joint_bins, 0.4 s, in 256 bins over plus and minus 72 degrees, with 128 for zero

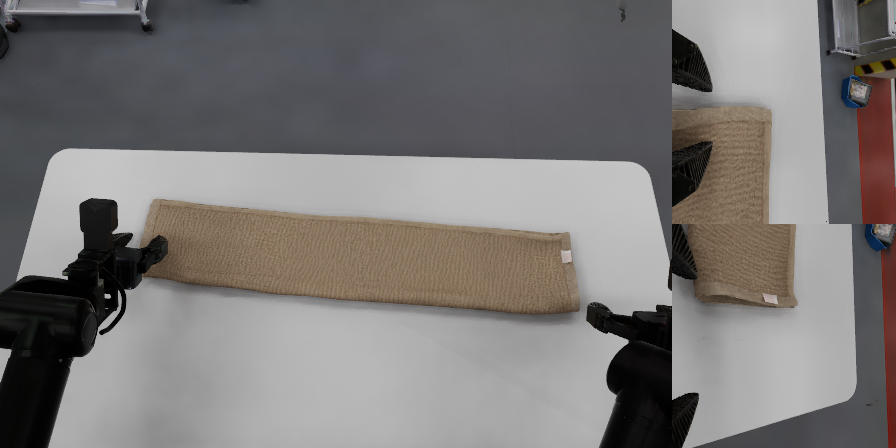R joints -20 -10 -21 -100 43 70 59, 524 -450 81, 63 1 -78, 0 -100 -1, 95. L joints -27 34 -14 -78 38 48 3, 627 377 28, 71 -2 -70, -4 -100 0, 49. Camera 139 2 1080, 45 2 -89, 5 -100 0

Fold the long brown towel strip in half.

128 128 128 128 128 128 128 255 128 127 127 131 127 125 127 123
